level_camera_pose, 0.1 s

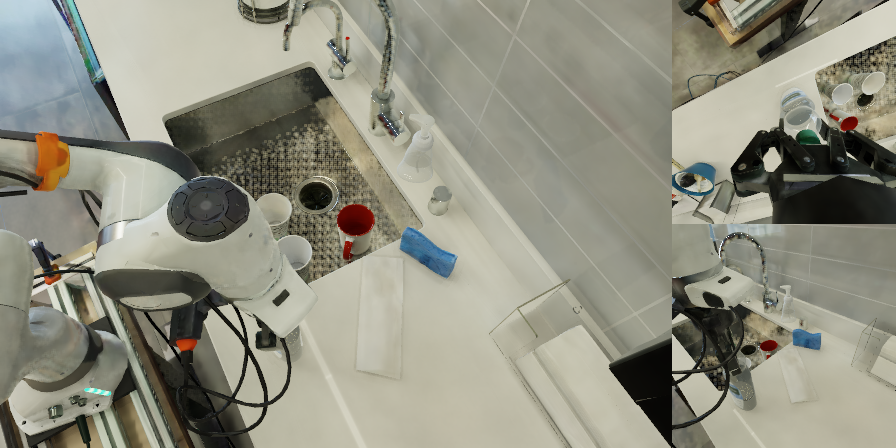R -89 711 218, 8 100 1, -7 0 100, 61. Camera 895, 0 88 47, 100 0 0
R478678305508600501493500600061

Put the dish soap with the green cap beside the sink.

R477680305508600501493500600022
